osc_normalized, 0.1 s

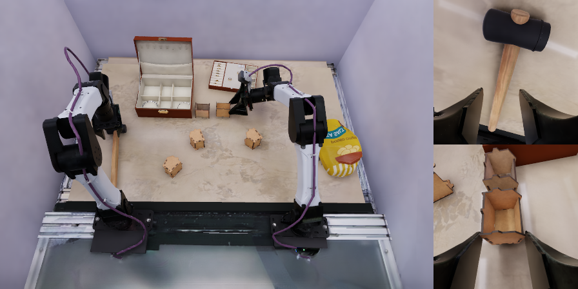R 464 -63 56, -2 96 -28, 98 -3 -18, 53. L 302 391 76, 10 18 -98, 32 -94 -14, 45. Camera -193 -7 960, 47 0 -88, 3 -100 2

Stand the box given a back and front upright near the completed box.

[-0.003, 0.001, -0.003, 0.000, 0.000, 0.000, 0.73, 0.000, 0.000, 0.000, 0.000, 0.000, 0.000, -0.05]
